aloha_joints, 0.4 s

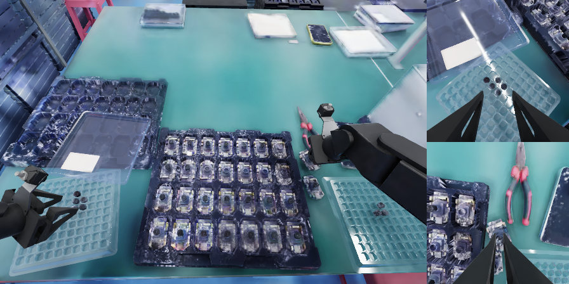R joints -58 34 75 -55 -74 -15 52, 601 -314 51, 35 1 -94, 8 -100 2, 12. L joints 49 -57 -82 85 68 -1 -27, 470 299 51, 48 -32 -81, -55 -83 0, 51. Camera 330 -21 518, 55 -4 -83, -2 -100 3
[0.851, -0.994, -1.426, 1.489, 1.185, -0.020, -0.471, 0.51, -1.008, 0.596, 1.301, -0.953, -1.291, -0.266, 0.900, 0.12]

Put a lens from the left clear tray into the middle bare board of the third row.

[0.853, -0.988, -1.428, 1.482, 1.180, -0.025, -0.464, 0.52, -1.008, 0.596, 1.301, -0.953, -1.291, -0.266, 0.900, 0.06]
